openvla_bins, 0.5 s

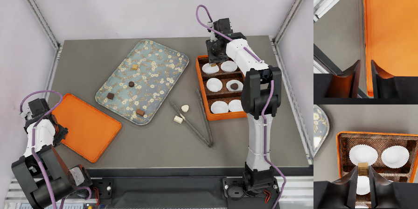R 256 -194 1082, -2 -3 100, 99 -14 2, 22. L -392 142 967, -31 27 91, 54 -74 40, 23. Camera 951, -4 -49 -87

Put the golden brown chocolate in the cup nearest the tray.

128 131 142 129 128 128 41 128 128 128 128 128 128 61
